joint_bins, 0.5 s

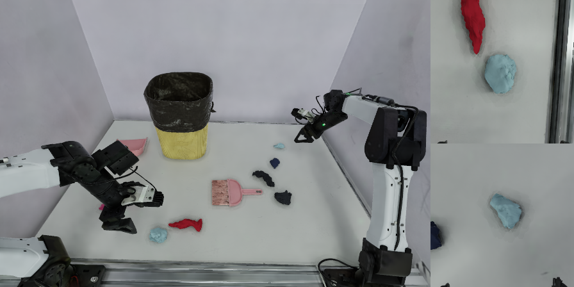R joints -5 130 113 -53 -27 -50, 521 -362 109, 33 43 -84, 77 -63 -3, 66. L joints -43 65 46 -58 14 44, 129 222 121, 0 -33 -94, -100 -2 1, 78. Camera -172 11 655, 76 -1 -65, 1 -100 2

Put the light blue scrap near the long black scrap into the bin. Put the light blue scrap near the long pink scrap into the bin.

153 102 65 203 169 206 207 89 152 115 166 89 90 207
